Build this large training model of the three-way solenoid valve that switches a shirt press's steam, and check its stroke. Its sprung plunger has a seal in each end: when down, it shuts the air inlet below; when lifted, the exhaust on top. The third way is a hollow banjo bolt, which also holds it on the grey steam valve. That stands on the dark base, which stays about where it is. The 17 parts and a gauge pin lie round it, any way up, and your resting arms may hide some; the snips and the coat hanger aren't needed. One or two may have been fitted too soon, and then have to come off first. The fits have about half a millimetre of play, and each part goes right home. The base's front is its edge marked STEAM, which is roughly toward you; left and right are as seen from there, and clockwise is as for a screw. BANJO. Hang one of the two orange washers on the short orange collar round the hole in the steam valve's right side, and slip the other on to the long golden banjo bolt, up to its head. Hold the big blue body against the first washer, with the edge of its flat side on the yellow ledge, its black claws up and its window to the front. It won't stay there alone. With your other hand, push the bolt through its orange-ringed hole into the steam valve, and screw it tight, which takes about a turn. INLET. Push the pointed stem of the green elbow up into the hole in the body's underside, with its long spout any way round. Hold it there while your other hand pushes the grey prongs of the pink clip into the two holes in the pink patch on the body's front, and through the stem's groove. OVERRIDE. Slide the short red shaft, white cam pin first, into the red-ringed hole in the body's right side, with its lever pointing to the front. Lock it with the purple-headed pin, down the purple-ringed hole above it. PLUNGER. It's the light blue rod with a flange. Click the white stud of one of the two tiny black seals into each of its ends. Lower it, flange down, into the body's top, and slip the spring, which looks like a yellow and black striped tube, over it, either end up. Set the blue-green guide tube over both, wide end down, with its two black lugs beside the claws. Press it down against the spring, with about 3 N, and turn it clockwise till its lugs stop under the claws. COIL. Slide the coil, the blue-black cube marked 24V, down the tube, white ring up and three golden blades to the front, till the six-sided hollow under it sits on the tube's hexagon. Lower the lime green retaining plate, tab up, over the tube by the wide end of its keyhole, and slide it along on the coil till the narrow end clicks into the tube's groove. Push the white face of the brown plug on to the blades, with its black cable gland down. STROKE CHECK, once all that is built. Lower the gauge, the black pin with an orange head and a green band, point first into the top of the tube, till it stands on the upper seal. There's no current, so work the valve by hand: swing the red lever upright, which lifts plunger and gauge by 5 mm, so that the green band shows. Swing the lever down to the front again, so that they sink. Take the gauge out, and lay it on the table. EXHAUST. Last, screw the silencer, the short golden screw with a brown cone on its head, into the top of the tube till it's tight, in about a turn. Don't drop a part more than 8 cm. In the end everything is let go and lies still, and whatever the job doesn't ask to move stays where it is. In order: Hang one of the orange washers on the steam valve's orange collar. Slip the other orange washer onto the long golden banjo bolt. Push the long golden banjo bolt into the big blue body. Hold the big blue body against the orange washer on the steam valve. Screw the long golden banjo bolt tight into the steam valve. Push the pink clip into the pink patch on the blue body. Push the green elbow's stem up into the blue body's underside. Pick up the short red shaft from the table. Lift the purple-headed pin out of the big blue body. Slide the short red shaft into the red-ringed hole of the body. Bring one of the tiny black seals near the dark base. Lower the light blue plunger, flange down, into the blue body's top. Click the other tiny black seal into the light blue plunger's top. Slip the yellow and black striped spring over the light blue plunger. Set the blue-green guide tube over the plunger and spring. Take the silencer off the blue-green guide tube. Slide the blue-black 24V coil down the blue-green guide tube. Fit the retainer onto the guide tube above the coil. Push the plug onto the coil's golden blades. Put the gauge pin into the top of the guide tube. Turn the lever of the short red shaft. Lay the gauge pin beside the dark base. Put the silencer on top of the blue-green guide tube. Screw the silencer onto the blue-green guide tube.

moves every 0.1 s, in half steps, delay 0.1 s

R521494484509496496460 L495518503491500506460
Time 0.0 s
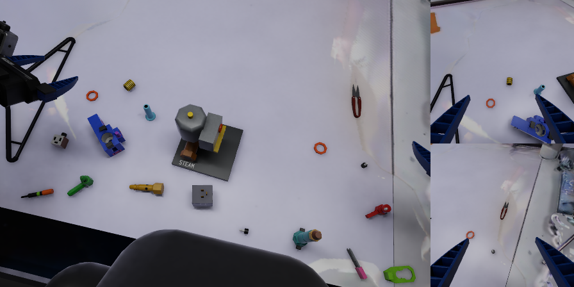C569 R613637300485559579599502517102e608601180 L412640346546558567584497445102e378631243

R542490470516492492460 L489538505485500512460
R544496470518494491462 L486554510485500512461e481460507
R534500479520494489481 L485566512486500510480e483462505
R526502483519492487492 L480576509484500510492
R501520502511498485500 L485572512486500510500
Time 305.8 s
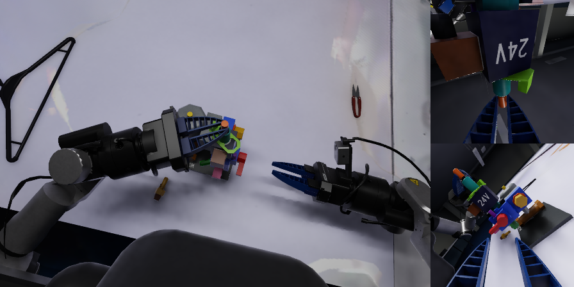C569 R534662293405496530518571568039e601627220 L506623303596482522478499597013e396652240

hold
R483500506 L500502500500500500518
R470500510 L500502500500500500518
R472500505 L500500500500500500513
R478500504 L500500500
R479500506502500499500
R478500504
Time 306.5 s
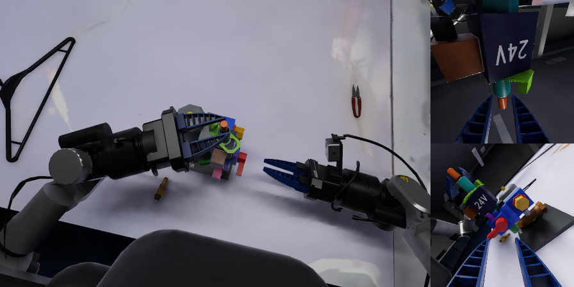C569 R528662296405496530519571568039e601628221 L506624303596482522478500597029e396652240

R483500505
R485500504
R486500502
R486500502
R486500502
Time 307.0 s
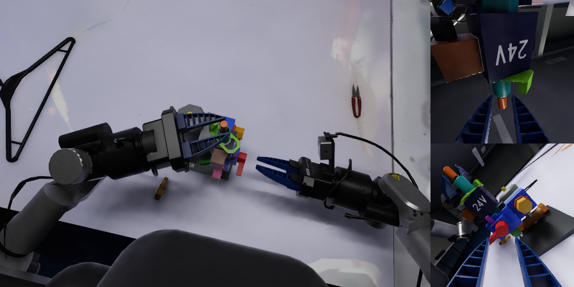C569 R524662297405496530519571568039e600629222 L506624303596482522478499597029e396652240

R490500501
R494502500
hold
hold
hold
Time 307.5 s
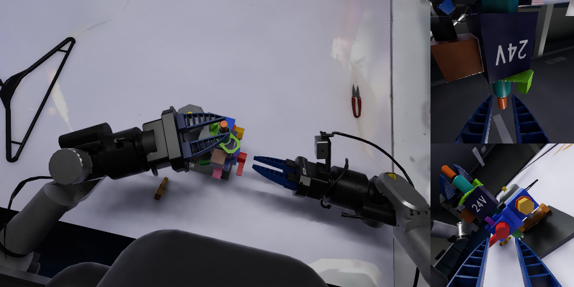C569 R523662297405496530519571568039e599629222 L506624303596482522478499597029e396652240

hold
R487500505501500502500
R477498508
R477498506
R481498505
R485498504
R486498504
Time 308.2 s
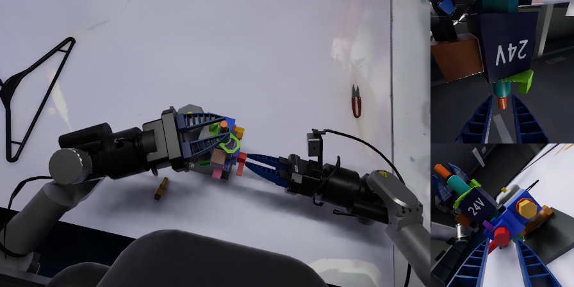C569 R518662299405495530518571569039e598630224 L506624303596482522478499597029e396652240

R486500502
R486500502
R488498501
R490498503
R496500501500498500460
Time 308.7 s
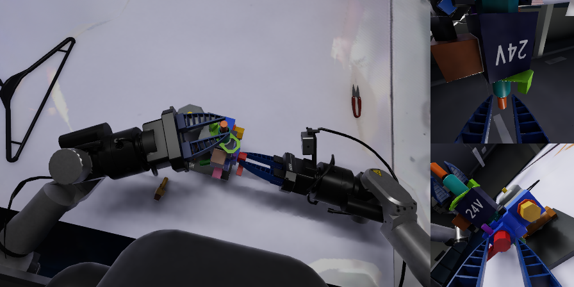C569 R515662300405495530518571569039e597631224 L506624303596482522478499597029e396652240

R498500501500498500460
R500500500500500500476
R499500498500500500476
R499500498500500500476
hold
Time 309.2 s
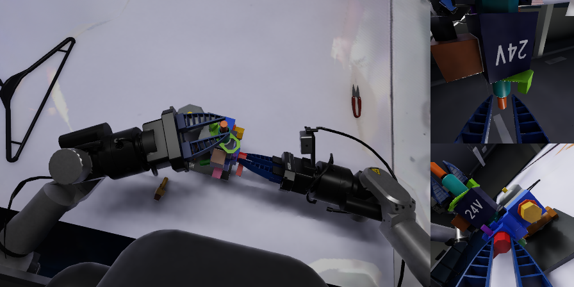C569 R515662300405495530518571569024e597631225 L506624303596482522478499597029e396652240

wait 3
R500500500477500508490
R499498498452500515490
R499500498444500517490
R499500498444500517490
R499500498444498517490
R499500498444498517490
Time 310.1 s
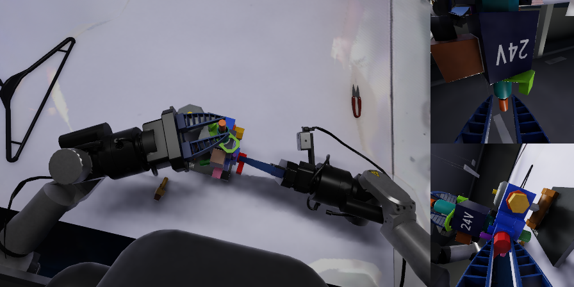C569 R515661299405496532504597525024e599629225 L506624303596482522478499597029e396652240

R499500498444500517490
R499500498444500517490e505496495
R499500498444500517490e503496497
R499500498446500516490
R499500498444498517490
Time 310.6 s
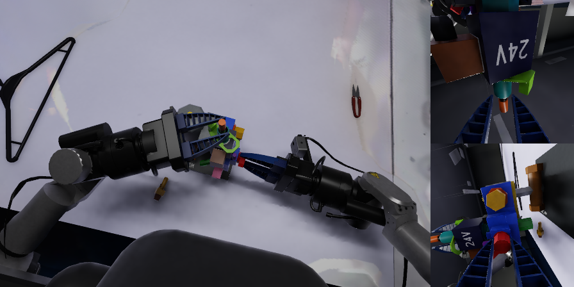C569 R515661299406497534487595473024e600626226 L506624303596482522478499597029e396652240

R499500498444498517490
R499500498444500517490
R499500498444500515490
R499502498469498508490
R499502498494498502490e499504496
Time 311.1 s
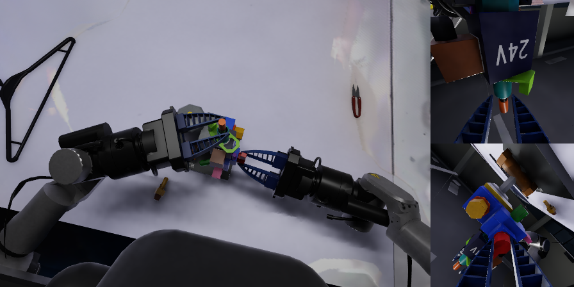C569 R515660299406500535476571434024e601623227 L506624303596482522478499597029e396652240

Re498508494
hold
hold
hold
R499502498511500495490
R499502498525500491490
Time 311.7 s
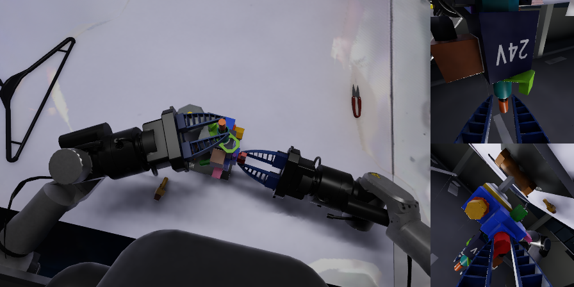C569 R515660299406500534477574436024e601624226 L506624303596482522478499597029e396652240

R498502499529500490490
R498502499529500492490
R498502499540500487490
R498504499552500484490
R498504501556500483490
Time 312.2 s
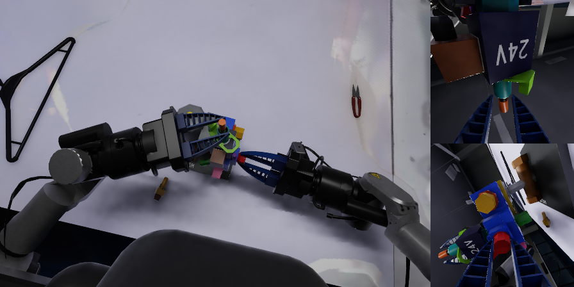C569 R515661299406498534487594468024e600626225 L506624303596482522478499597029e396652240

R498502501556500483490
R500502500556500483490
R500502500556500483490
R500502500556500483490e487526489
R500502500556500483490e487526489
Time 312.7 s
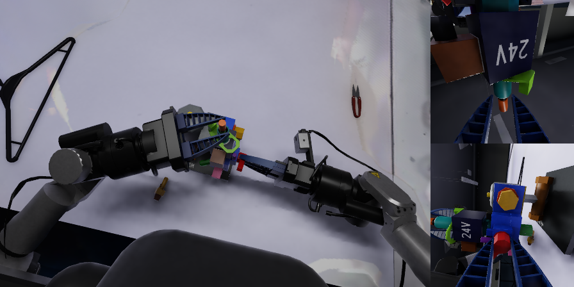C569 R515661299405496532503598521024e598630224 L506624303596482522478499597029e396652240

R501502502556500483490
R501502502556500483490
R501500502556500483490
R501500502556500483490
R500500500533500491490
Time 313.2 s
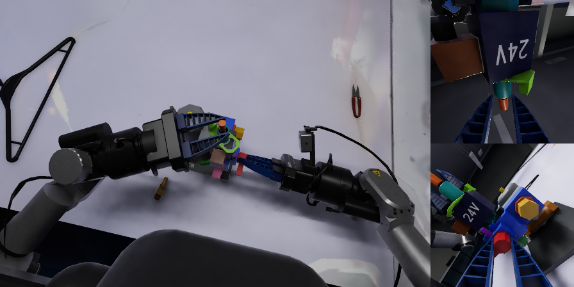C569 R515662300405495530518571568024e596634222 L506624303596482522478499597029e396652240

R500500500506500498490
hold
hold
R500500500492500502490 L500500500500500500471
R500500500485500504490 L500500500500500500471
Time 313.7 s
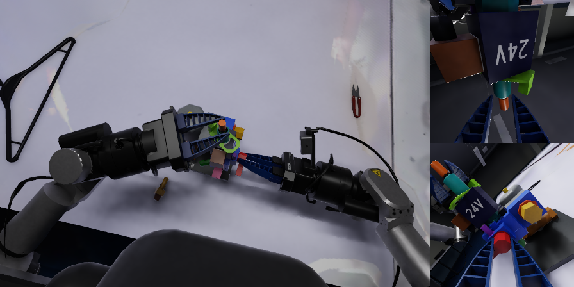C569 R515662300405495530517571568024e595635222 L506624303596482522478499597015e396652240

R500500500490500503517 L500500500500500500485
R500500500498500501517 L500500500500500500487
R500498500500500500514 L500500500500500500487
L500500500500500500487
hold
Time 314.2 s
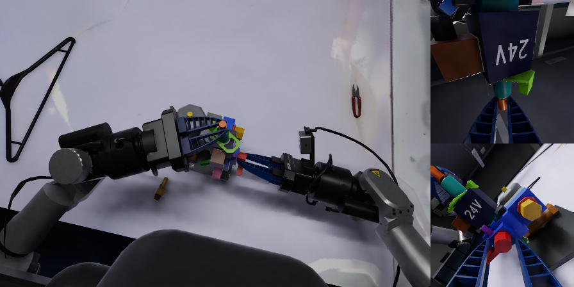C569 R515662299405495530516574565040e596634222 L506624303596482522478499597013e396652241

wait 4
R510500497 L500486500
R521502494 L500472500
R541504489 L500456500
R554504486 L500446500
R554504486 L499442498
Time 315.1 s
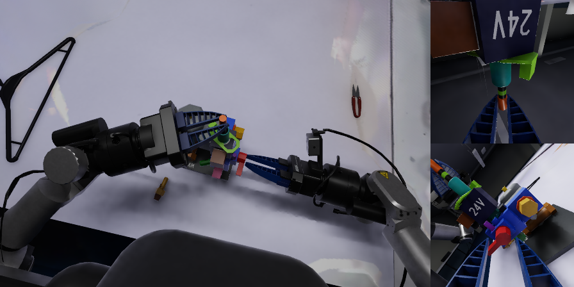C569 R522662297405495529516574565040e597633221 L506616303596482522478501597013e392647245

R548504487 L501444498
R545504488 L487460507501500510490
R545506488 L474474517497502519490
R537504490 L461484525495502530490
R529504492 L456492528493502537490e458402528
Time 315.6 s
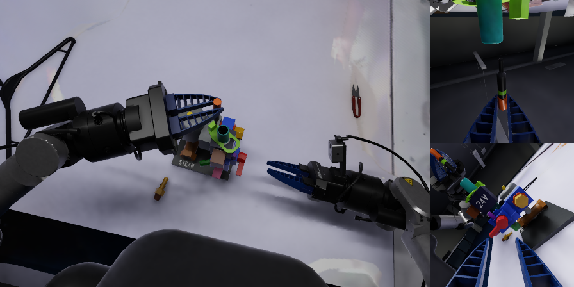C569 R533662294405495530516574565040e599631219 L501607306598495521479501598013e383631254

R523502494 L458500521493502537490e468410521
R523502494 L463506516495502536490
R523502494 L470520504493502537490
R525502493 L472526497493502537490
R525502493 L478538487494502539490
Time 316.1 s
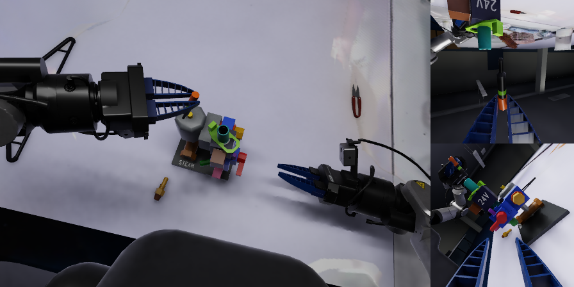C569 R538663292405495530516574565040e600631219 L492611308594530518481502598013e376608258

R523502494 L483546482494502539490
R514500496 L489558472494504539490
R506500498 L492564469493502537490
L497538480495502522490
L501538479497502519490e510496516
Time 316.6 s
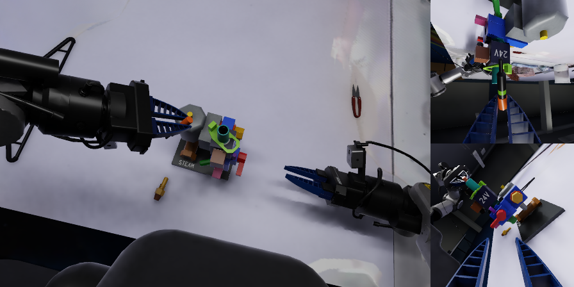C569 R541663291405495530517574565040e600630218 L489623303581557513482502598013e376594262

L499556473496500526490
L502554468498504523490
L503554472497502521490
L505562470496500524490
L505564465496502526490
